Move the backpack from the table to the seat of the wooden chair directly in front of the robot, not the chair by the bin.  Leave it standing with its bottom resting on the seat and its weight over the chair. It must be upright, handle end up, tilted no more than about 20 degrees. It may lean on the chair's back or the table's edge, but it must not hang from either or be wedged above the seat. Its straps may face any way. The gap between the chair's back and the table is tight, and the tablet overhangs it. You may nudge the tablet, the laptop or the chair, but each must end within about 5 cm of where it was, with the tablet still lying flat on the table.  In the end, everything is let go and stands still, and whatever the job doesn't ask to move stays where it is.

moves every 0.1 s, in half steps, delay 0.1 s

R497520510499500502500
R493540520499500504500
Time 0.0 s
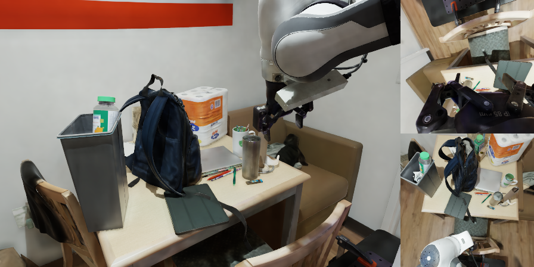C521 R551562401518594529407526475088e614485290

R489564532497500508500
R489582542496502509500
R488590546494502511500
R487594548494504511500
R487594548495504514500
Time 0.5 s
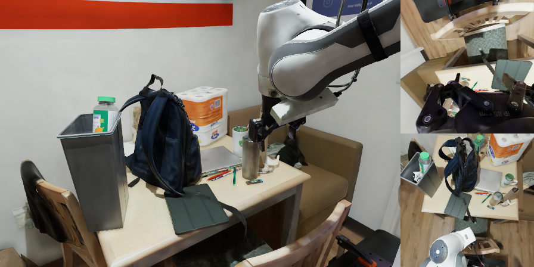C521 R549575407513595527406520473088e610481297

R485592546496504512500
R487592548496504512500
R487592548494502511500
R487592548494502511500
R487592550496502509500
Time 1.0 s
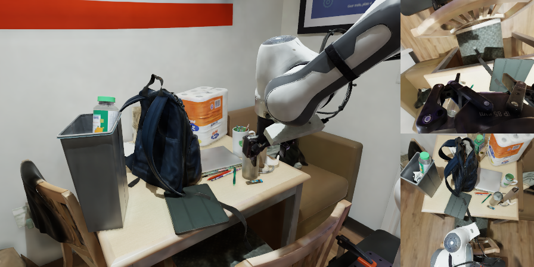C521 R546591414505597525404512474088e602476312

R487594550496502509500
R487594550496502509500
R484594551496502509500
R482594554496502509500
R481592556494502511500
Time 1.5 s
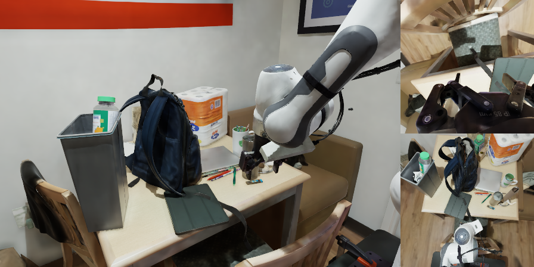C521 R544608422499597523404505473088e594474332

R480594557494502511500
R480594557494502511500
R480594557494502511500
R478596556496504512500
R478598556496504512500
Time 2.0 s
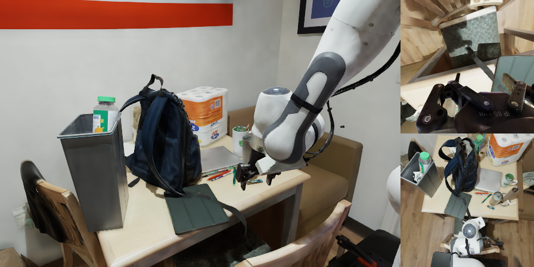C521 R541623430492598520404498473088e589478354

R478598556496502512500
R478602549496502509500
R478604543497502508500
R480602537497502508500
R478604526
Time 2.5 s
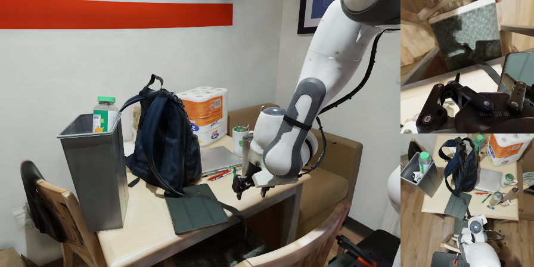C521 R539640437486597518404491474088e584488374

R481606518
R485588514
R482570507
R479554504
R468532499
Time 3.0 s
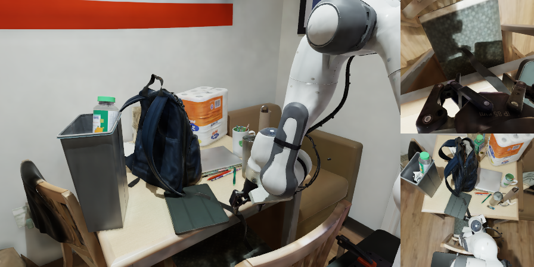C521 R537655438485597517404489474088e576498384

R459518492
R443508483
R434502475
R435498474
R433498473
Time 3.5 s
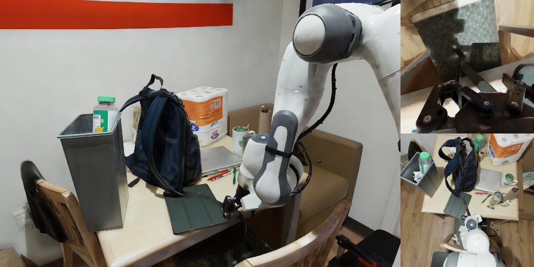C521 R529658435485597517404490474088e570501384

R446496479
R461496488
R480482500
R495468506
R492442514
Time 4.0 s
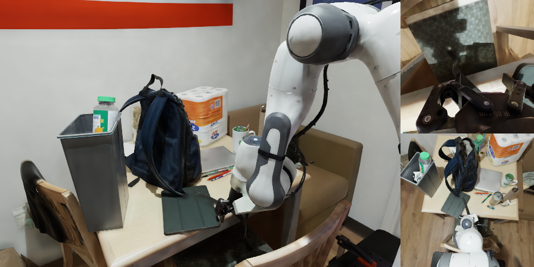C521 R524657432485597517404490474088e567500381

R490418520
R491426516
R497442508
R506466499
R510484490
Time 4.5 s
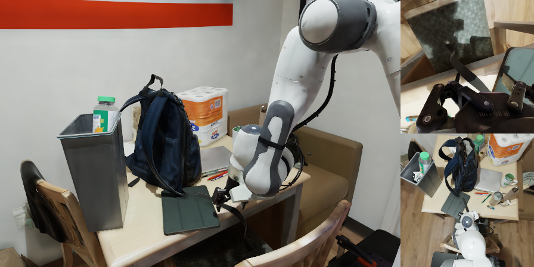C521 R521648436483597519404488475088e571496379

R512492487
R512494487
R512492491
R509490494
R505490496
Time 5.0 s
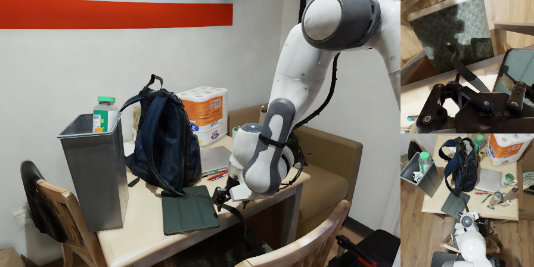C521 R522648435485597518404489475088e572495378

R504494498
R500498500
hold
hold
hold
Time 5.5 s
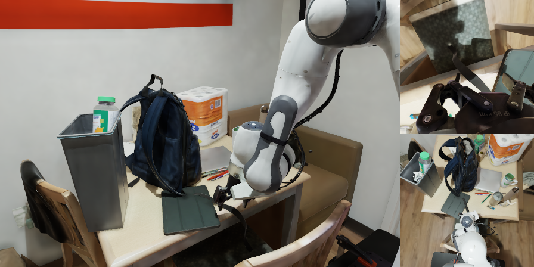C521 R523647434485597518404490475088e573493377

hold
hold
hold
hold
hold
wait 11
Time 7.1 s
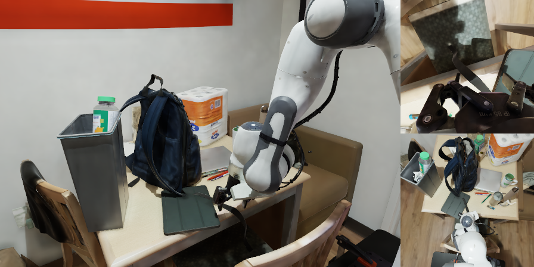C521 R523647435485597517404490475088e573493377

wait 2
R494478505502498501500
R486458512506496502500
R474416525510492503500
R466380535515490504500
R461354538516488505500
R464340541519486504500
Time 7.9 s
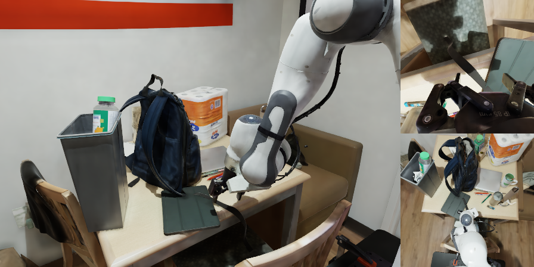C521 R516636441481595523405488470088e575490374

R468338539519486504500
R471342536518488503500
R469348532518488503500
R466350532518488503500
R466352532518488503500
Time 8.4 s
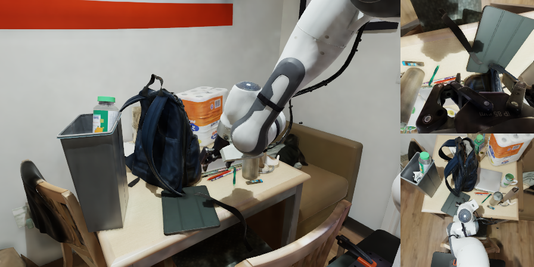C521 R507608450474591533409488460088e583482363

R465354534516488502500
R464354535516488502500
R464354535518488503500
R462356537518486503500
R462356537518486503500
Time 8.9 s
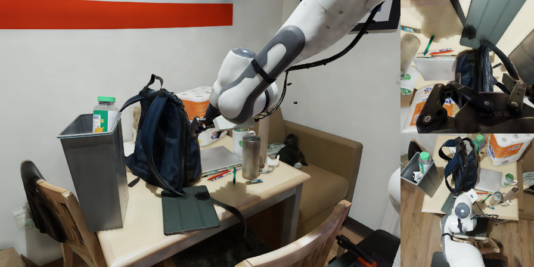C521 R499582459467585541413491451088e585478354

R462358537516488505500
R460358537516488505500
R460358537516488505500
R458358536515486504500
R457358538514486505500
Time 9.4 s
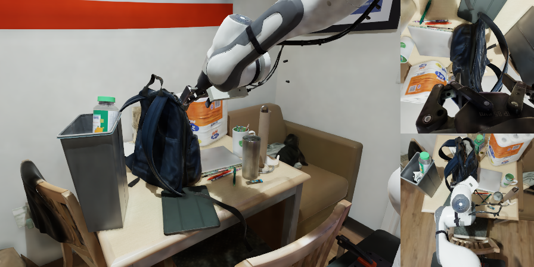C521 R491556467461578549418494443088e586477350

R456358539515486506500
R447374548514488505500
R439392555514488505500
R429428565509490504500
R424460575508490503500
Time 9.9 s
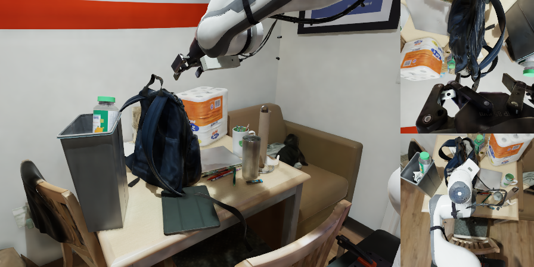C521 R482531475454571554423498437088e585478353

R423484580504492501500
R419498582503494502500
R423500577
R430500570502498501500
R440498560502500501500
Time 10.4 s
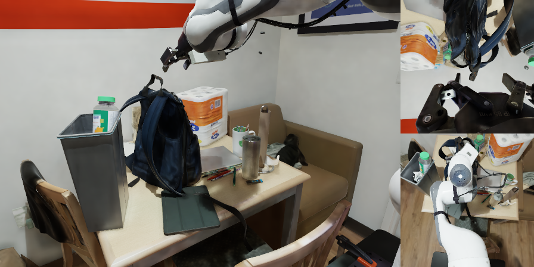C521 R471529487451568554426500433088e580483365

R450498550
R457498540
R465498534499502502500
R470498527
R475500524
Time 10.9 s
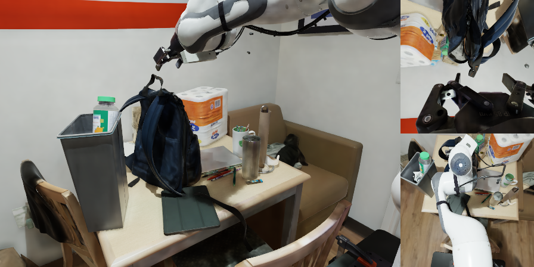C521 R465528494449567554427500432088e576489373

R477502520
R476502519500502500500
R477502518
R482504514
R486506509
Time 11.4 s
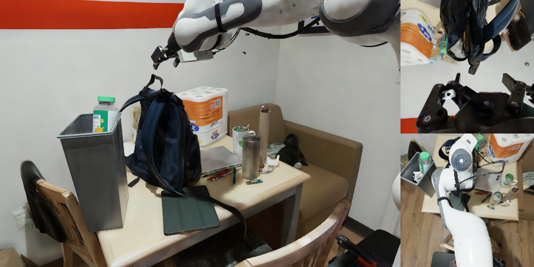C521 R462528497448567554427499431088e574492376

R490506507
R492506504
R493504502
R493504502
R494504501
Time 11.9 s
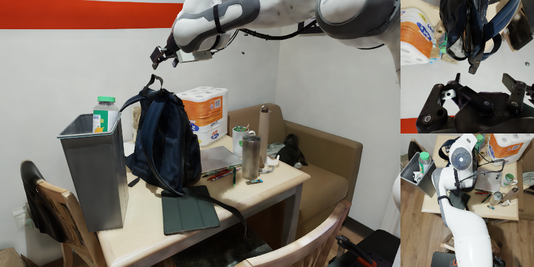C521 R462528498449567554427500431088e573493377

R496504502
hold
hold
hold
hold
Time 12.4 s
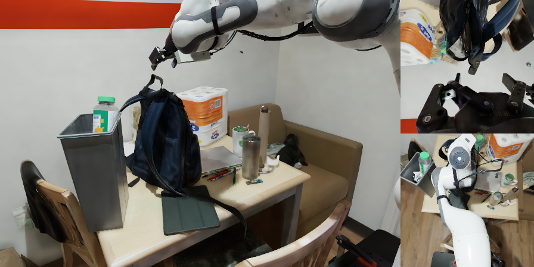C521 R461529498450567554426500432088e572494377

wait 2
R486518515500502500500
R473534530
R463546540
R466540535
R468534536502502501500
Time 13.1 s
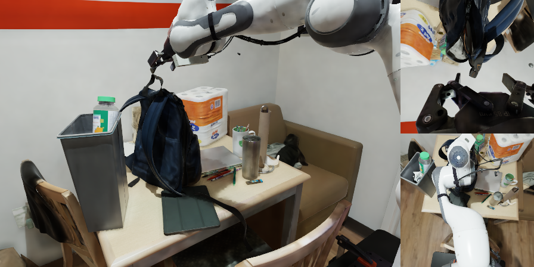C521 R458534501451568554426500433088e569497380

R473524532
R476518529
R478516526
R482514524
R484512521
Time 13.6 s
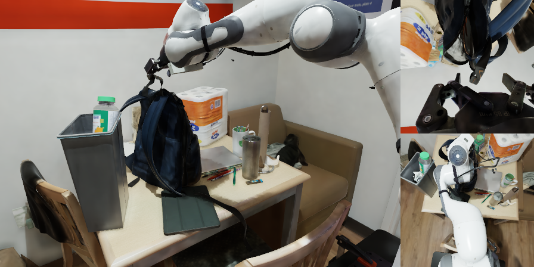C521 R454539506451568555425500434088e565504384

R486510519
R487510518
R487510518
R491508516
R493504512502502501460
